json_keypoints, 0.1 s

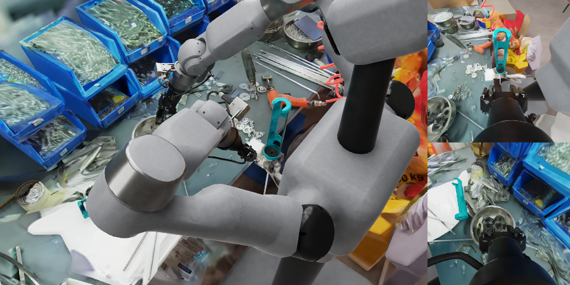R 594 10 84, 28 37 -89, 80 -60 0, 46. L 258 -29 164, -8 -52 -85, -99 15 0, 54. Camera -71 542 1016, 39 -49 -78, -78 -62 0
{"right": {"points": [561.3, -34.2, 190.8, 568.0, 29.5, 84.1, 620.9, -10.3, 84.2]}, "left": {"points": [267.8, 33.7, 265.4, 221.6, -23.5, 163.7, 294.4, -35.0, 163.7]}}

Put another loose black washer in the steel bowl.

{"right": {"points": [565.0, -23.2, 167.4, 578.9, 35.8, 60.9, 618.6, 6.0, 61.2]}, "left": {"points": [267.9, 33.9, 265.3, 221.5, -23.2, 163.5, 294.7, -34.8, 163.7]}}
